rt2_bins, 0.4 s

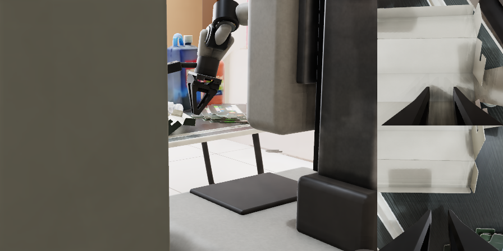R 472 -140 41, 9 23 -97, 93 -37 0, 19. L 439 7 15, -24 -62 -74, -92 38 -2, 26. Camera -611 626 247, 81 -56 -18, -57 -82 0

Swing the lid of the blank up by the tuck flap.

0 128 130 120 141 124 128 200 128 129 128 128 128 128 182
